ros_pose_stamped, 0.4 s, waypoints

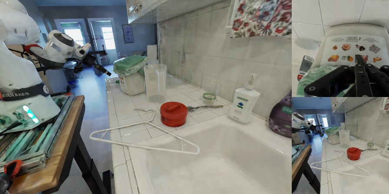R 318 249 154, 69 -7 -72, -2 99 -12, 0. Camera 295 -559 348, 28 85 -45, 93 -35 -8
pose: {position: {x: 0.3185, y: 0.2492, z: 0.1536}, orientation: {x: -0.029, y: 0.927, z: -0.050, w: 0.371}}
gripper: {position: 0.0000}

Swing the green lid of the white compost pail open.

pose: {position: {x: 0.3554, y: 0.2496, z: 0.1559}, orientation: {x: -0.028, y: 0.921, z: -0.057, w: 0.385}}
